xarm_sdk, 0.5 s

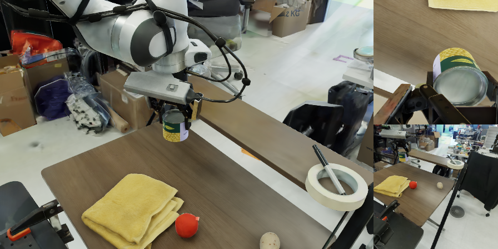R 678 165 156, 10 6 -99, -48 88 0, 64. Camera 252 -408 638, 52 64 -56, 78 -63 0
arm.set_servo_cartesian([677.8, 165.3, 155.9, 179.8, 6.8, -151.5])
arm.set_gripper_position(610)

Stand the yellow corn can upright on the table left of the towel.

arm.set_servo_cartesian([610.4, 223.6, 126.2, 179.9, 8.0, -145.9])
arm.set_gripper_position(232)
